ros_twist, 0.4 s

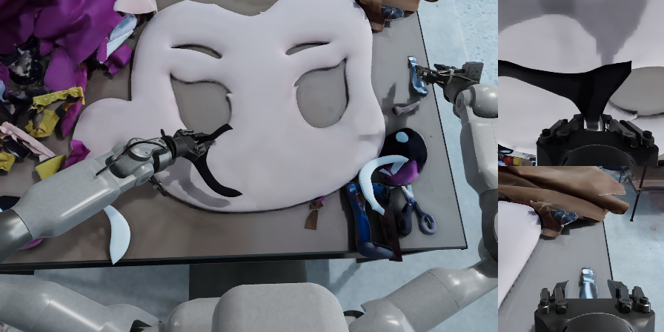R 747 -582 77, 76 2 -64, 2 -100 0, 61. L 517 93 93, 44 -56 -71, 78 62 0, 23. Camera 120 -5 1076, 30 -1 -95, -3 -100 0

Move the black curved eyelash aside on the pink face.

right_twist: {linear: {x: 0.000, y: 0.000, z: 0.000}, angular: {x: 0.00, y: 0.00, z: 0.00}}
right_gripper: {position: 0.062}
left_twist: {linear: {x: 0.026, y: -0.161, z: -0.001}, angular: {x: 0.00, y: 0.00, z: -1.24}}
left_gripper: {position: 0.000}
